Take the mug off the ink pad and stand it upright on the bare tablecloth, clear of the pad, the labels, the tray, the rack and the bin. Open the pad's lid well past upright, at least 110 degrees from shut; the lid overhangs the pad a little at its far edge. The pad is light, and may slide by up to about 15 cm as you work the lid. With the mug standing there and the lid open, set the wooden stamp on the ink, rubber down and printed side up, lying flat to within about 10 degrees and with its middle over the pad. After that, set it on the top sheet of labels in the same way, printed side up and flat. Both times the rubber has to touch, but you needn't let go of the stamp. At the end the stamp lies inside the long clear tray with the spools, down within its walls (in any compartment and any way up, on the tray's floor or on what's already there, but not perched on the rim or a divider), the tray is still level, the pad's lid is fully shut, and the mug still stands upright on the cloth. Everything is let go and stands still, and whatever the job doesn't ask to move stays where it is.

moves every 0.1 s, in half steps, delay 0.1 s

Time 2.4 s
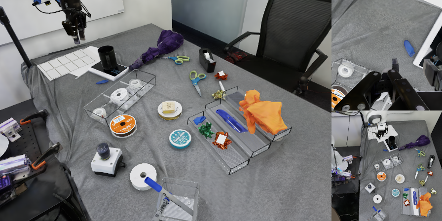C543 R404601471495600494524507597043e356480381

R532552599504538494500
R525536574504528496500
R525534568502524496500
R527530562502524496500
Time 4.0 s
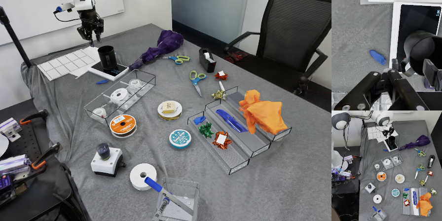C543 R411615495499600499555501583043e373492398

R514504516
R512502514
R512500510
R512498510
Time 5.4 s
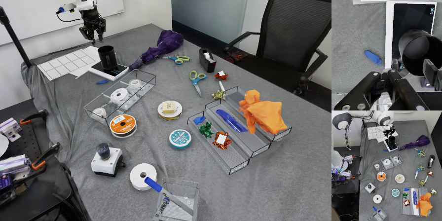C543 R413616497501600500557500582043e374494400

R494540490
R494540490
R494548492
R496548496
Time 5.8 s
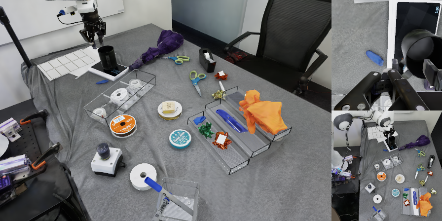C543 R412620496500600498557502582043e374495401

R496540498
R496538498
R496532498
R496528498
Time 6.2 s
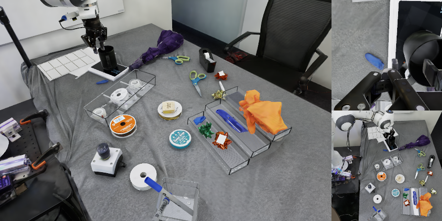C543 R412625496500600497557502582043e376497403

R496526498
R496524498
R496520498
R496518498
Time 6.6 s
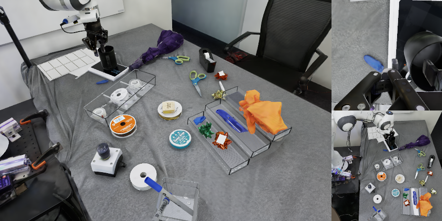C543 R412629496500600497557502582043e377498404

R496518498
R496514500
R496512500
R496508500506500500460
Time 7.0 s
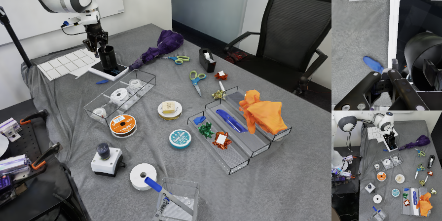C543 R412631496500600497557502582043e378499405

R496504500506500500460
R496504498506500500460
R496504498506500500469
R496502496504500500479
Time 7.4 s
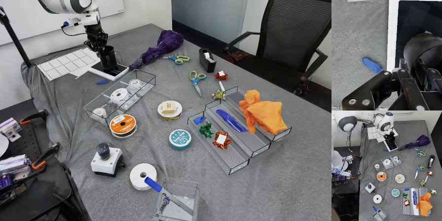C543 R412631496500600498557501582016e378499405

R496500494502500500489
R494500492500500500495
R494500494500500500495
R494500494500500502495
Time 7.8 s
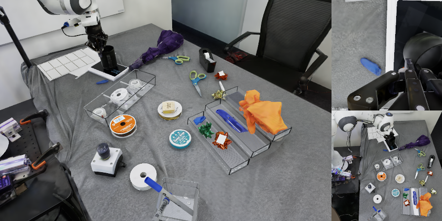C543 R412631496500600500557500582005e378499405

R494500494
R494500494
R494500494
R494500494
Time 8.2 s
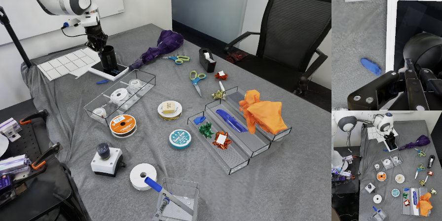C543 R412631496501600500557499582005e377499404

R496498496
R496498496
R498498496
R498500498
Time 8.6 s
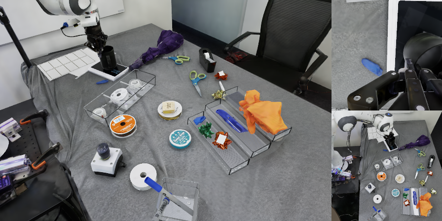C543 R412631496500600500557500582005e377499404

hold
hold
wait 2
R500476500
R500452500
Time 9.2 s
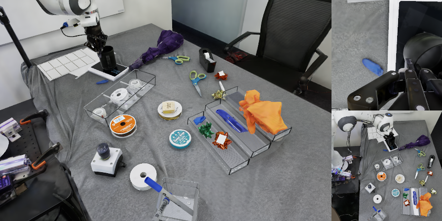C543 R412631495500600500557500582005e377498404

R512426500
R530404504
R560408505504500494495
R584424503504500494495
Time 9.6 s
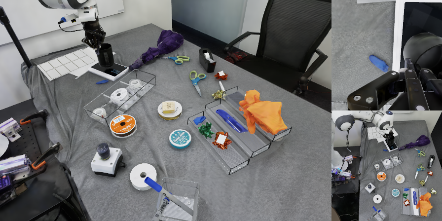C543 R411625493498600497557504582005e376496401

R600450504506500494495
R610470504506500496495
R616482506
R618488508
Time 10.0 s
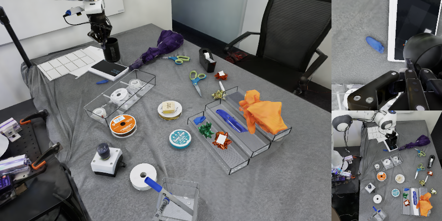C543 R423618490499600498557502582005e377494398

R618492514
R620496518
R620496518
R622496518
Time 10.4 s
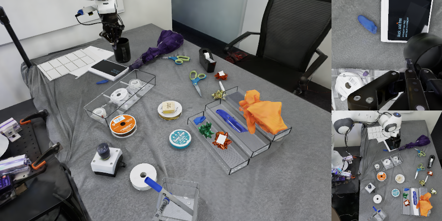C543 R437617486498600498557502582005e381497397

R622494516
R624494516
R626494516
R626494516
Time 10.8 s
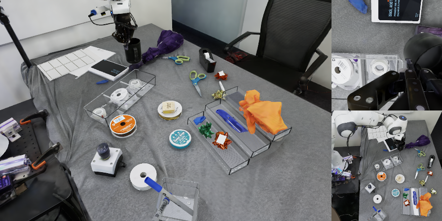C543 R450617484498600498557502582005e387501398

R626496514
R628496514
R628502512
R628508512
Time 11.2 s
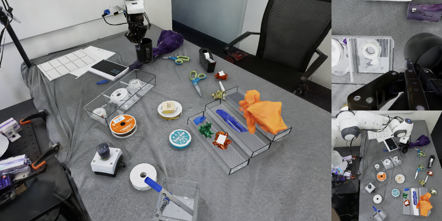C543 R465617482498600499557503582005e393507399

R614532514502502494495
R598550518502502494495
R574546521502502494495
R554550523502500494495
